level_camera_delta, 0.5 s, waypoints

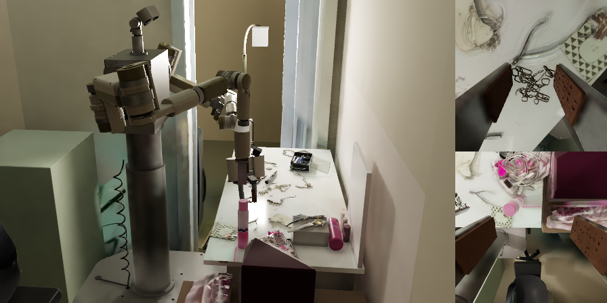R 50 597 1419, 1 100 0, -11 0 -99, 83. L 78 803 1664, 7 97 -23, -88 -5 -47, 45. Camera 890, 0 34 94, 100 0 0

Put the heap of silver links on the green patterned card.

R500500501500500499501 L404531426493528492497
